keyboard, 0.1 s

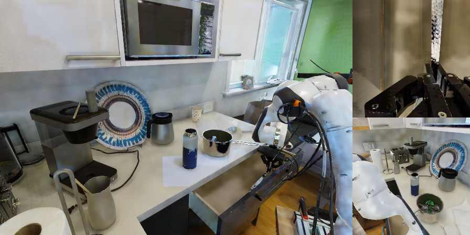R 591 696 909, 2 100 -1, -66 1 75, 10. Camera 558, 0 36 93, 100 0 0

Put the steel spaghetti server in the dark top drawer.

> z17
